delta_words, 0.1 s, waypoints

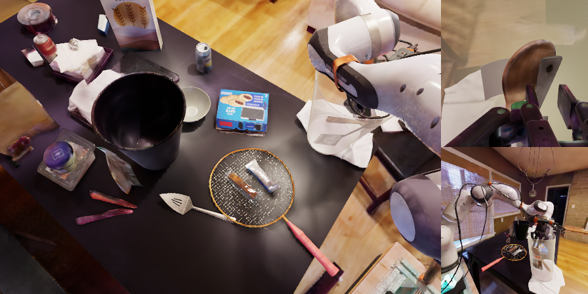R 424 695 462, 38 83 -40, -74 1 -67, 24. Camera 959, 0 89 46, 100 0 0

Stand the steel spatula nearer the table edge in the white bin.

R left 3 up 9 away 4 tipaway 0 open 11
